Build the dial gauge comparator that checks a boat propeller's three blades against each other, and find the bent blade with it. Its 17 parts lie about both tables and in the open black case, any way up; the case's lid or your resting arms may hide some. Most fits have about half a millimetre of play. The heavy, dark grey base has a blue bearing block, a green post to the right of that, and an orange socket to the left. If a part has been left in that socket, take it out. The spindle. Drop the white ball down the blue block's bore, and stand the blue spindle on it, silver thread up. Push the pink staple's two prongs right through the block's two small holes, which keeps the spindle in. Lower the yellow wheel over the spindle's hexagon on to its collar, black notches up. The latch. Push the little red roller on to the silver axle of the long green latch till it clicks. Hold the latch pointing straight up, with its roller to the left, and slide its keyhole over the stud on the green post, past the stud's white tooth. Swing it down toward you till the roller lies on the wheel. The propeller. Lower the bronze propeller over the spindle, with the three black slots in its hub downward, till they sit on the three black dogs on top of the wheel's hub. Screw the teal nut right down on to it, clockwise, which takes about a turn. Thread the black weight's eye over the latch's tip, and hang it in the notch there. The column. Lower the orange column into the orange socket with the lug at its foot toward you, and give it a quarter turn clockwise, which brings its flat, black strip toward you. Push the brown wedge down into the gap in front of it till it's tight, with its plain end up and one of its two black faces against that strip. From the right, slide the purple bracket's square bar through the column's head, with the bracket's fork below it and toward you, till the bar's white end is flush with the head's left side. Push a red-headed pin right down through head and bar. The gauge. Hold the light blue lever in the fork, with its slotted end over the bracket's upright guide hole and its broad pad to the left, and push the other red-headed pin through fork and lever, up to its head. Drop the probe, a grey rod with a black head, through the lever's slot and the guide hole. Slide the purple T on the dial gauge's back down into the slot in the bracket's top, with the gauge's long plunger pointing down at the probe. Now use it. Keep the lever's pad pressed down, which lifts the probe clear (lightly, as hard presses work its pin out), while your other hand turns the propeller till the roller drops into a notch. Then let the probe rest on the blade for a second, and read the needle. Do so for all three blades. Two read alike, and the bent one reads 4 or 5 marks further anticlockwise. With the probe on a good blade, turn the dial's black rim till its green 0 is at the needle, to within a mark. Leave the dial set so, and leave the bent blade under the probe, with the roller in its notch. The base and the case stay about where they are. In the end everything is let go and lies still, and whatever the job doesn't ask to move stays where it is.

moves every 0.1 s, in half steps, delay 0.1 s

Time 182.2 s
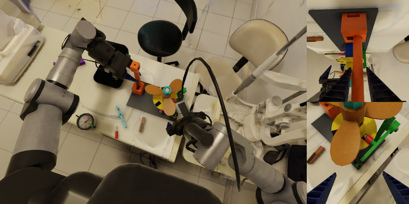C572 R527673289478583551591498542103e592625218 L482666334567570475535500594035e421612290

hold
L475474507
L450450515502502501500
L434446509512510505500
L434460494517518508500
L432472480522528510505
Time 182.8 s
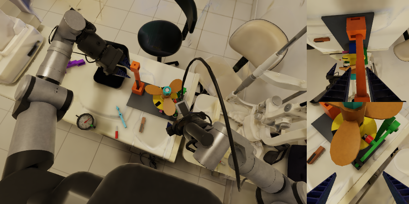C572 R527673289478583551591498542103e592625218 L472658335564573475540496592035e417607290

L431480470525532514505
L446490464527534515500e429480477
L459498458528536517500e428478473
L467512451528536519500
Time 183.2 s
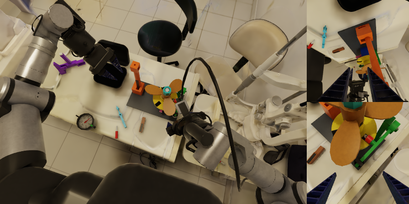C572 R527673289478583551591498542103e592625218 L460653330551583477560484578040e405604287

L477512450527536515500
L487516448527536515500
L493518448527536515500e454476472
L500524444527536515500e459474474
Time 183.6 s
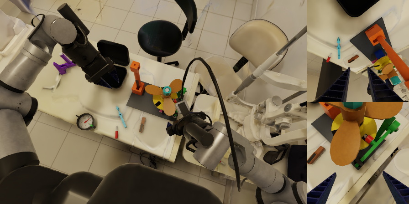C572 R527673289478583551591498542103e592625218 L457656320536592484580478556040e395602281

L503528439528536517500
L515534435527536515500
L521536436527536515500
L528540431525536516500
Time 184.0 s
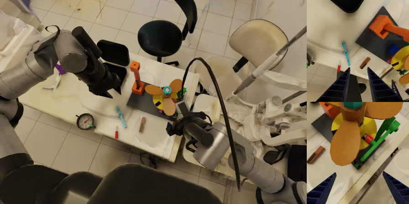C572 R527673289478583551591498542103e592625218 L459662309523597496593479530040e390599278

L534542430527536515500
L547548426527536513500
L557552423525536514500
L558552429520532513500
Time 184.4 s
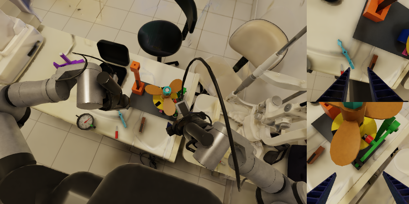C572 R527673289478583551591498542103e592625218 L466671296513598512599487503040e394604280

L559550437518528511500
L548542451515520508500
L542534457510516505500
L529526471508512506500e551504518
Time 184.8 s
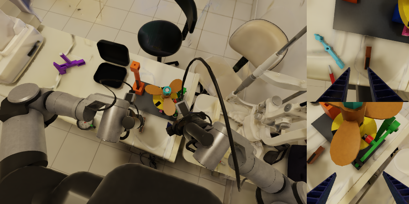C572 R527673289478583551591498542103e592625218 L477681285509597523599494485040e408615285

L522520477506510505500e543490519
L519514486505508503500
L518516484505506503500
L508510491
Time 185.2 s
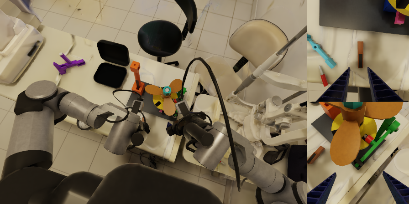C572 R527673289478583551591498542103e592625218 L482685281509596527597498478040e416616287

L501504498e509486508
Le502482508
L497498503
hold
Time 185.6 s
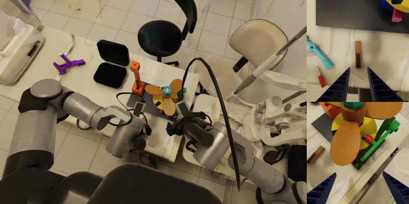C572 R527673289478583551591498542103e592625218 L483685280508596528597498476040e419616288

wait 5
L504524507
L508548512499500502500
L505552511
L503542510
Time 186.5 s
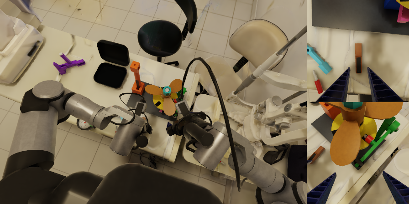C572 R527673289478583551591498542103e592625218 L484691282507596527597499477040e419617287

L502532508
L502528506e502500501
L502516501498500501461e503496503
L501504504500500500461
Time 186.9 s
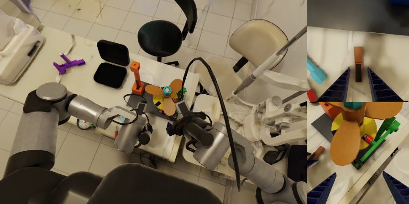C572 R527673289478583551591498542103e592625218 L484697283507596526597499477033e419619287

L502500501500500500474
L502500501500500500485
L502500501500500500485
L502500501500502500485
hold
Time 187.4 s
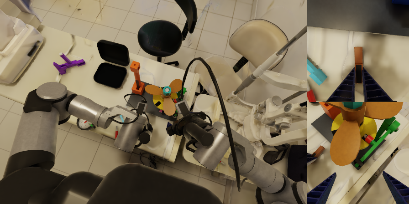C572 R527673289478583551591498542103e592625218 L484697283506596526597500477016e420618287

hold
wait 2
L500466500499498498490
L499434502
L492442517504490499490
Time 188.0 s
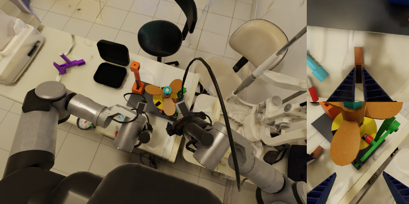C572 R527673289478583551591498542103e592625218 L484693283507597525597499477016e419617287

L485468521502484499490
L464490535501470502490
L452496551502456501490
L443502556501450502490e468478499
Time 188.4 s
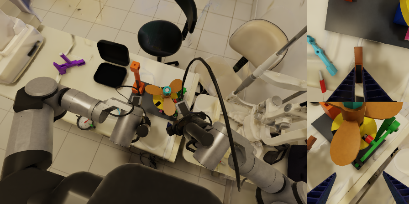C572 R527673289478583551591498542103e592625218 L480687288503596527600499494016e416612288

L445500554501450502490e470476498
L446498557502450501490
L447500555502450501490
L443502554501450502490
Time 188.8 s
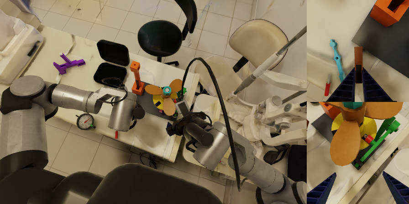C572 R527673289478583551591498542103e592625218 L469687299492596527596500529016e411609288

L443500554501450502490
L443500556501450502490
L445502554501450502490
L449504548501456502490
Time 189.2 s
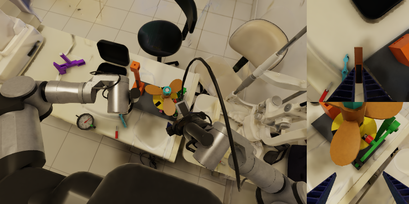C572 R527673289478583551591498542103e592625218 L459687310483596523580500560016e407608287

L455508540501462502490
L470518525501474502490e501494502
L483528513501486502490e502498501
L491534505
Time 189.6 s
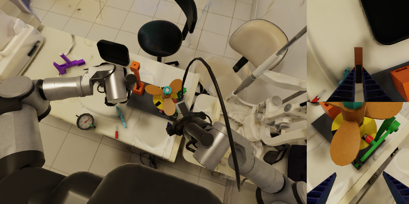C572 R527673289478583551591498542103e592625218 L452690317477596518564501577016e406607286

L497538503
L495534497
L495526497
L496514499
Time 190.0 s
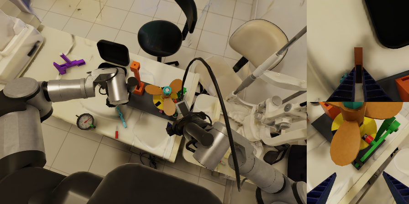C572 R527673289478583551591498542103e592625218 L452696318477595518563500578016e407609286

L498506499
hold
hold
L498502501
L498502501
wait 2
L498502499500500500514
L498502499500500500513
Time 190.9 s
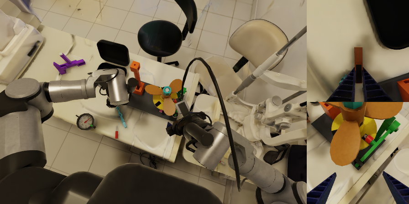C572 R527673289478583551591498542103e592625218 L451697318476595518563501578016e407610286

L500500500500500500511
hold
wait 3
L507468496
L514438490
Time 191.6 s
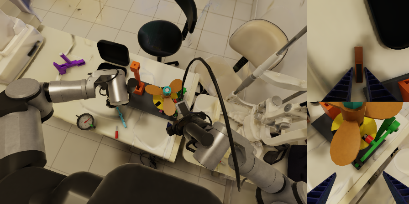C572 R527673289478583551591498542103e592625218 L451697317476595518563501578028e407610286

L513444496499500496500
L504468501496500495500
L485482513490500488500
L476484524486500479500
